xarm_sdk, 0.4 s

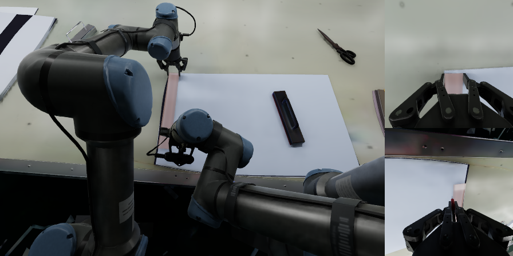R 353 66 93, 30 22 -93, 5 97 25, 10. L 718 100 21, -1 0 -100, -5 -100 0, 51. Camera 74 2 748, 43 0 -90, 1 -100 0
right.set_servo_cartesian([352.7, 65.8, 92.8, 164.9, 16.4, 172.8])
right.set_gripper_position(96)
left.set_servo_cartesian([718.2, 99.8, 20.8, -179.8, 0.3, -3.0])
left.set_gripper_position(497)

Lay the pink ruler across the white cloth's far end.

right.set_servo_cartesian([352.7, 65.6, 92.7, 165.0, 16.4, 172.8])
right.set_gripper_position(0)
left.set_servo_cartesian([717.2, 100.2, 16.6, -179.7, 0.3, -2.9])
left.set_gripper_position(397)
